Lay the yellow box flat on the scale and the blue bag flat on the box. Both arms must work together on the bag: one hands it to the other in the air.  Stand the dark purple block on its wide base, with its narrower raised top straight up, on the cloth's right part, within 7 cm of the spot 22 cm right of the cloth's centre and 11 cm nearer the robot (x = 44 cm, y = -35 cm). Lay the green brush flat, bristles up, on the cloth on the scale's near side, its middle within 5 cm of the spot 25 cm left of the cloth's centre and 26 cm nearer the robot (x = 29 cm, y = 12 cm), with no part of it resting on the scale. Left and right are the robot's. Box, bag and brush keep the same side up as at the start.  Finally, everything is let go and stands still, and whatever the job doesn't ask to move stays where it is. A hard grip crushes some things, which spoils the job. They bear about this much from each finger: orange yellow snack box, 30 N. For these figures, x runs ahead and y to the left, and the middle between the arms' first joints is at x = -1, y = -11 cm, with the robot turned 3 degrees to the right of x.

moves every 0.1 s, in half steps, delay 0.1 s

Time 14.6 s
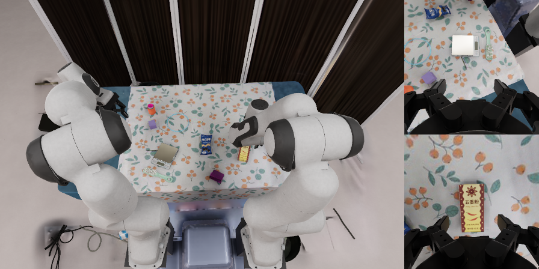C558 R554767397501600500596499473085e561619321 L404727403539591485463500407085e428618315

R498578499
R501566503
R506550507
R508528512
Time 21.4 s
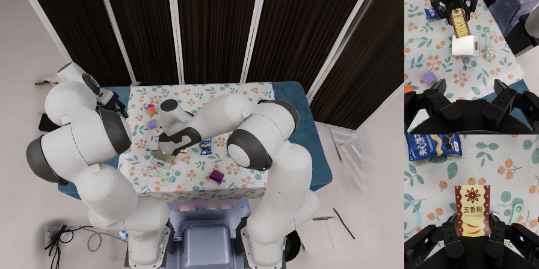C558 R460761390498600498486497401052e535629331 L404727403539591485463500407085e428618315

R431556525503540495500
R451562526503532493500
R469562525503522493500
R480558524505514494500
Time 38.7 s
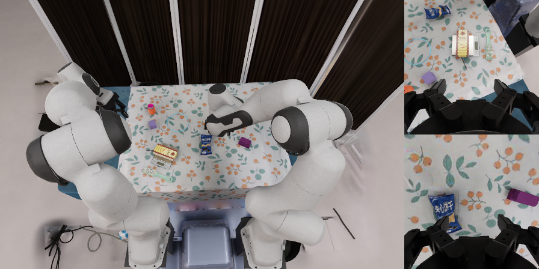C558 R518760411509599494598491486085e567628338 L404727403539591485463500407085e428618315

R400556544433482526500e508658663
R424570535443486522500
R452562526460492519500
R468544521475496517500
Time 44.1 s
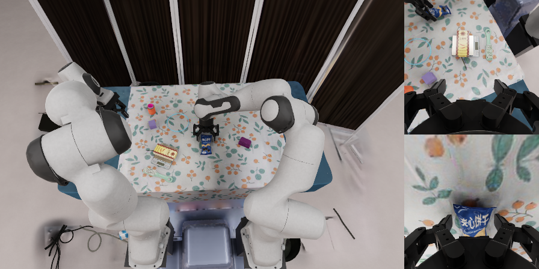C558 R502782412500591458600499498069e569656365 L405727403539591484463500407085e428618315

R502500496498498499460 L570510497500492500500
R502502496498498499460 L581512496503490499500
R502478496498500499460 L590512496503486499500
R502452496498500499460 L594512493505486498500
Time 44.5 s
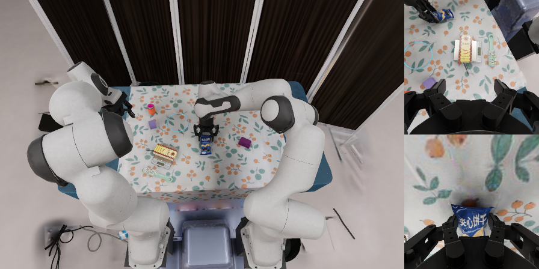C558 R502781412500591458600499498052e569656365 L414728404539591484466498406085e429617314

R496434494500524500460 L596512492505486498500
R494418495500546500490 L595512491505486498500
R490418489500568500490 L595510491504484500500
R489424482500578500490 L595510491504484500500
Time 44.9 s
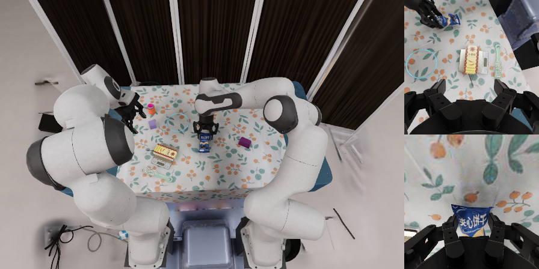C558 R501774413495590457599499486052e571653363 L427730404540591486471498404085e431616310

R483434475503586499490 L595510491504484500500
R479442470504588500490 L595512491504486500500
R475448464505590498490 L593512490503486499500
R476452462503590497490 L590514491503484499500
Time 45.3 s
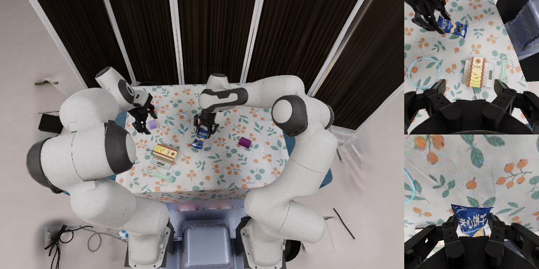C558 R496765412477590462585499447052e574644356 L441731404540591489476498403085e432616307

R476456462504590495490 L590516491503484499500
R476460462504590495490e457410403 L588518490504484500500
R477464463505592494490e447414400 L584522490504486500500
R479468464504592491490 L579524491504486500500
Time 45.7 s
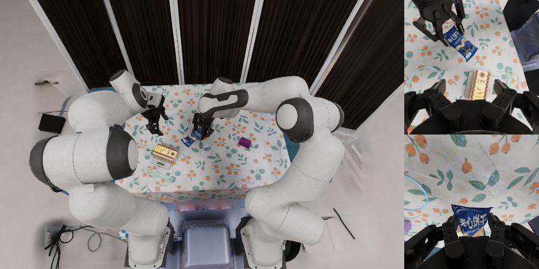C558 R489759407462589474554499416052e573635347 L454733404541591491483498402085e434616306

R483472466505590489490 L568528492503488499500
R487474467507588490490 L557532491503488499500
R492478474507576490490 L538536494503490499500
R497482479507564490490 L527540495502492501500
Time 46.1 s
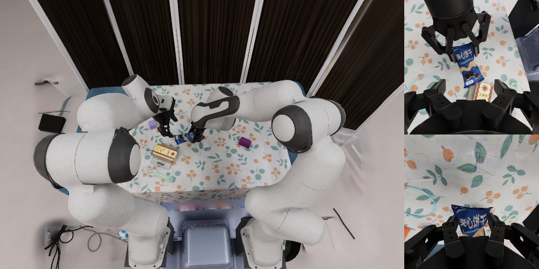C558 R482755402455589490514496401052e566627338 L465736403542591494487499401085e435615306

R507488490506544492490 L514534498502494501500
R513492500507528494490 L507526499
R517494506509516495490 L502516501
R517496510508512497490 L502512501
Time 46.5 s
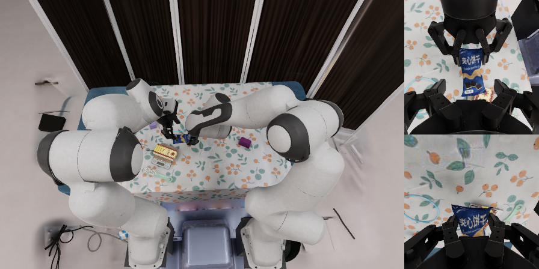C558 R480753399457590498495496400052e562624332 L467740402542591495489499401085e436616308

R515496509508510497490 L502510501
R514496509506508496490 L502510501
R513496506506506496490 L500510500
R510498502 L500508500
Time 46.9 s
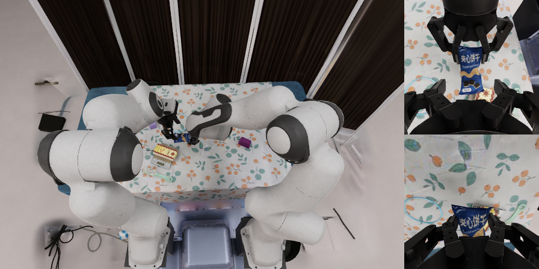C558 R481753400457590501492498400052e561623331 L468740403542591496490500400085e436616308

R504498500 L498506499
hold
hold
hold
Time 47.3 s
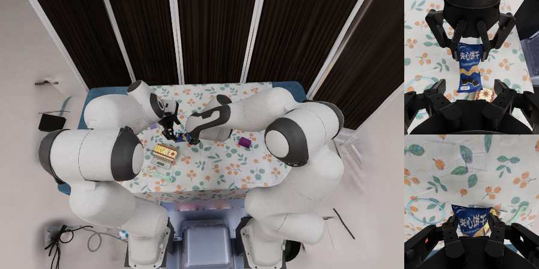C558 R482752400459591504491500400052e560622329 L468741402542591496491500400085e437616308

hold
hold
hold
hold
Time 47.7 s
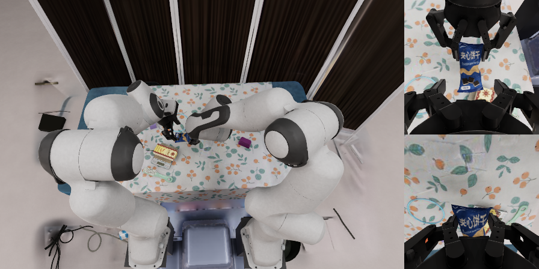C558 R482752400459591504491500400052e560622328 L467741402542591496491500400085e437616308

hold
hold
hold
L512524499
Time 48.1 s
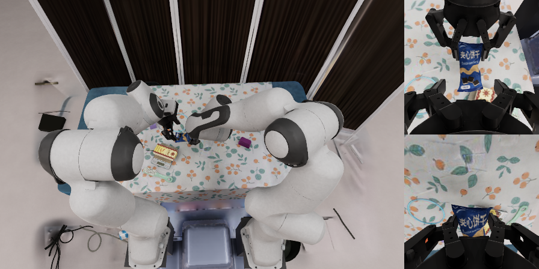C558 R482752400459591504491500400052e560622328 L467741403542591496490500400085e437616308

L521548498500498500500
L525564498
L528570497
L525558498
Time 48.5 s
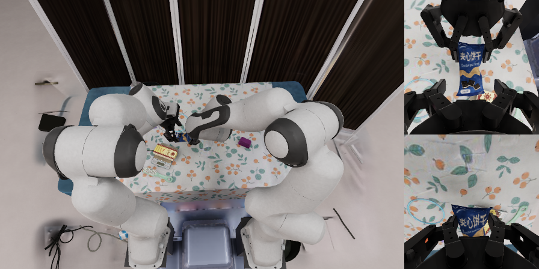C558 R482753400459591504491500400052e560622328 L470746402543590497491501400085e438616311

L520544500
L514526504
L508512506
R498498504 L506504507
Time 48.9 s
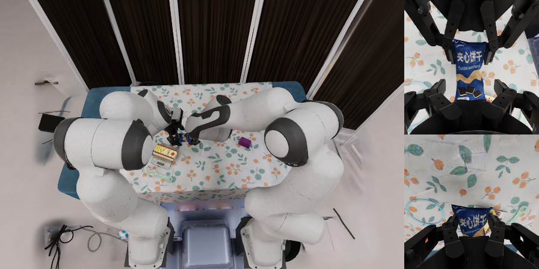C558 R482753400459591503491499400052e560622329 L472753401542591496491500400085e441617316

L506500507
L506500507
L506500507
L504500506500498500460
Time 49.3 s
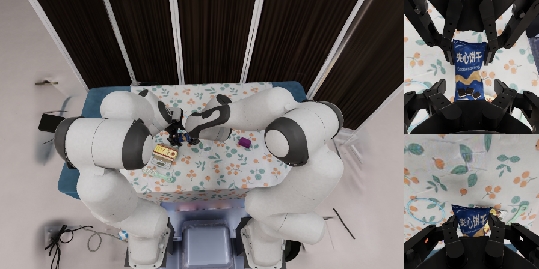C558 R482753401458591504490499400052e560622329 L472753402542591496491500400085e441618317

L500500504500498500460
L497500503498498499460
L497500501498498499460
L498500499498498499460
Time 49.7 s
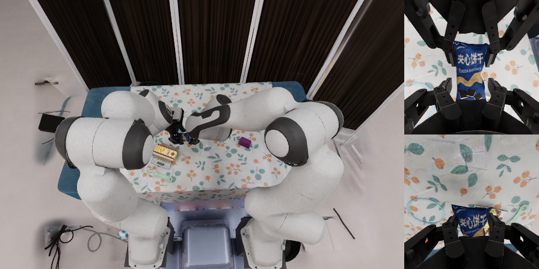C558 R482753401458591504490499400052e560622329 L473753402542591497491501400060e441618317

L498500499498500499460
L498500499498500499460
L498500499498500499460
R499500497500498500534
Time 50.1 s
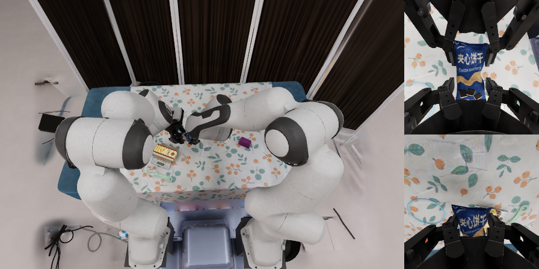C558 R482753401458591504490499400052e560623329 L473753402542591497491501400055e441618317

R501500498500498500534
R501500498500498500534
R501500498500498500527
R510480498500498500518 L503498497
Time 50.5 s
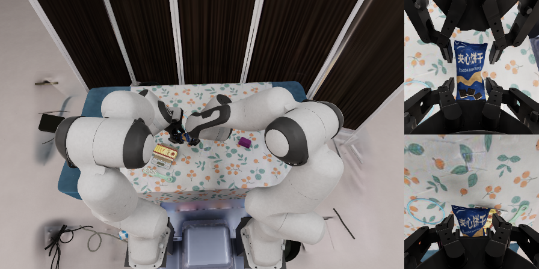C558 R482753401458591503490499400071e560622329 L472753402542591497492500400055e441618317

R519462498500498500510 L505496498
R533432495 L479500493500508500490
R548410496 L453506487500514500490
R555410495 L409516478502528501490
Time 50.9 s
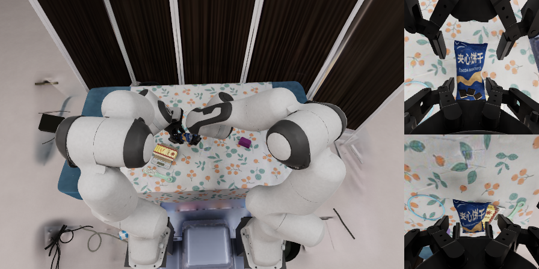C558 R483748401455589502492498400085e559621324 L472753402542591496491500400055e441618318

R556418493504502491500 L371526469502538501490
R543446489506502487500 L363538467501540503490
R531470490505502489500 L372548467499540502490
R521486492503502493500 L406554474499534502490
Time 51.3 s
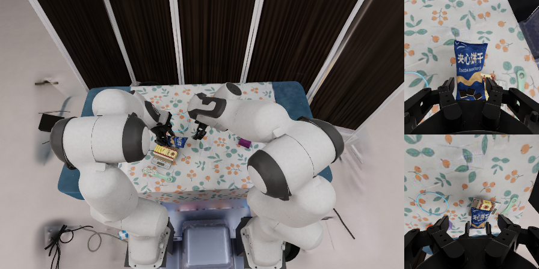C558 R488737401456590502492498400085e547617307 L455757399541590490476500403055e438618320

R517496492 L436558481499530502490
R513502491 L465558490499522502490
R513502491 L480554495499516502490
R512502492 L487546499499510502490
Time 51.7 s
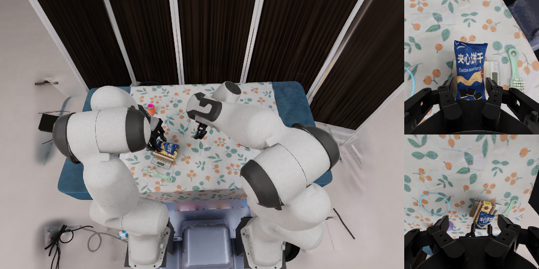C558 R489735400458591503492499400085e543617302 L446764396540590485464500407055e437621326

R509500495 L492538503502506501490
L496528505
L495524506
L495516506
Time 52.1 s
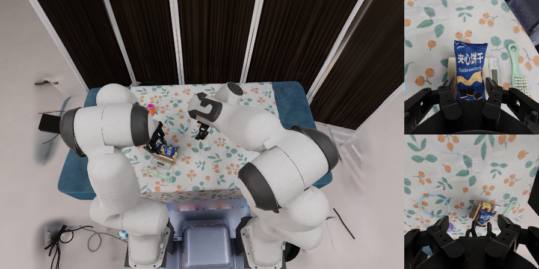C558 R490736400458591503491499400085e542618301 L445769395540590482462498408055e438623331

L497512507
L497508505
L497506505
L497506505
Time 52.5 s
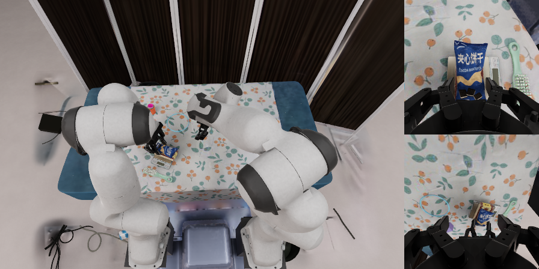C558 R490735400458591503491500400085e541618300 L445770395540590482461498408055e439623332

L497506505
L499506502
L498504499
L499502497
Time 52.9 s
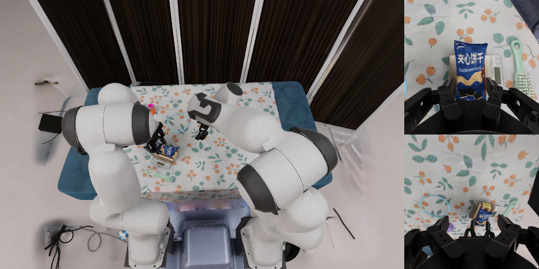C558 R490735400458591503491500400085e541618300 L445771396539590483461500408055e438623333

L500500496
L500500496
L500498496
L500498496
L502498496
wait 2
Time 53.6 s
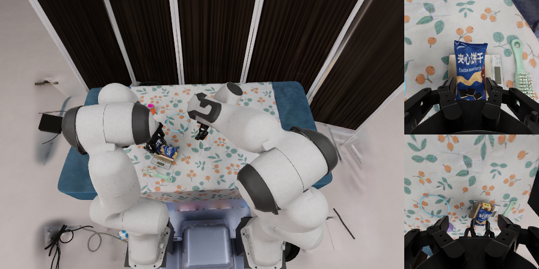C558 R490736400458591503491499400085e542618300 L444771396539591483461500408055e438624333

hold
hold
hold
L501496498500500500520
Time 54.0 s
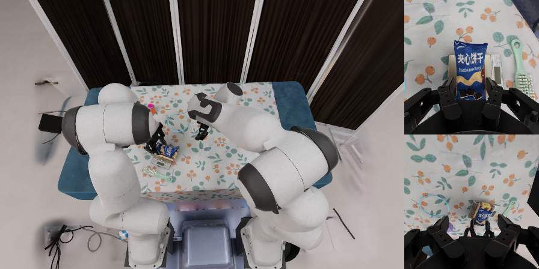C558 R490736399458591503491499400085e542618300 L444771396539591483461500408055e438624333

L501496498500500500520
L500496500500500500520
L499496502500500500514
L489472506500500500506
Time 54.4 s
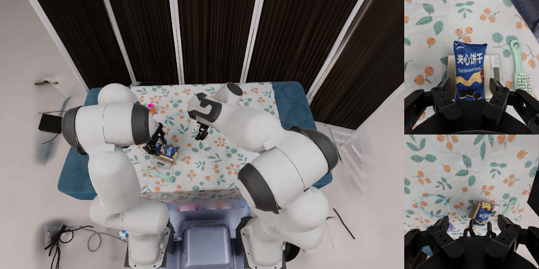C558 R490736399458591503491499400085e542618300 L444771395539591483461500408072e438623332

L477448511
L459410516
L445378519
L445374519
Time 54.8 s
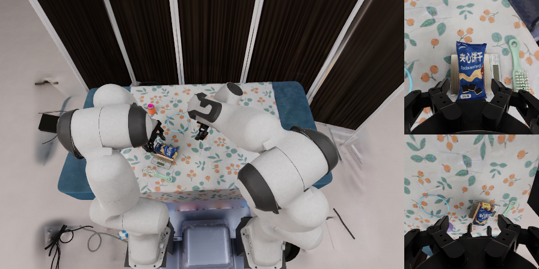C558 R490736399458591503491499400085e542618300 L442765397539591485460502409075e437621328

L448380518
L465420508495496502500
L480458500492498503500
L489486495489498504500
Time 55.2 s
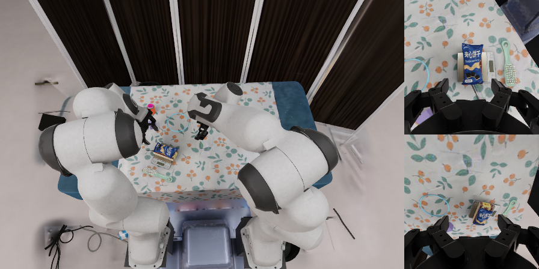C558 R490735400458591503491499400085e542618300 L436749401540591487460505408075e433618318

L493500492489498504500
L492502494489498504500
L491502496489498504500
L492502498492498503500
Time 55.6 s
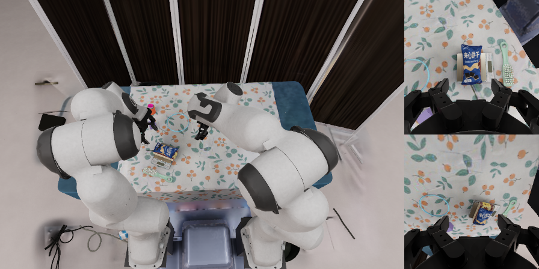C558 R490735400458591503491499400085e542618300 L436748400540591486461503408075e433618317

L494502504
L495502506
L497504505
L500504504
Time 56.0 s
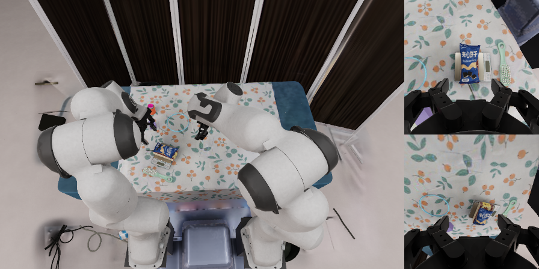C558 R490735400458591503491499400085e542618300 L435748399539591484461500408075e433618317

hold
hold
hold
hold
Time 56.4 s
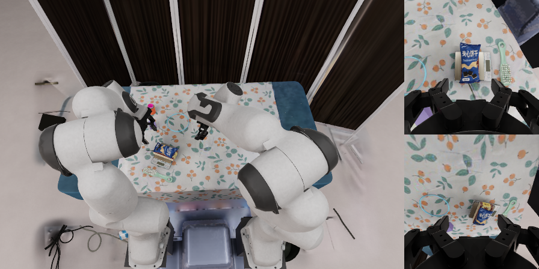C558 R490735400458591503491499400085e542618300 L435748400538591483461499408075e433618319

hold
hold
hold
hold
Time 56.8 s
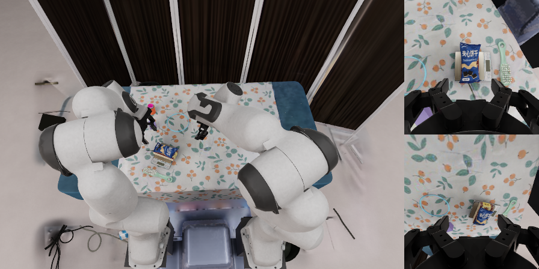C558 R490735400458591503491499400085e542618300 L435748400539591483461499408075e433618319

hold
hold
hold
hold
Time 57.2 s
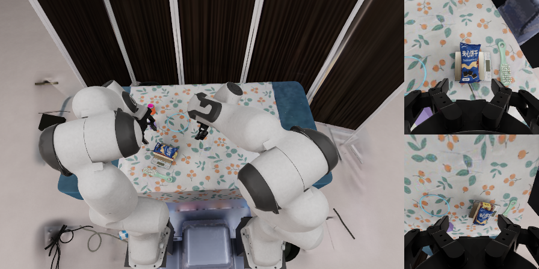C558 R490735400458591503491499400085e542618300 L435748400539591483461499408075e433618319

hold
hold
hold
hold
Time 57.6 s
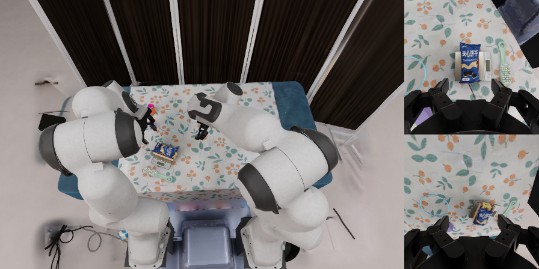C558 R490735400458591503491499400085e542618300 L435748400539591483461499408075e433618319

done
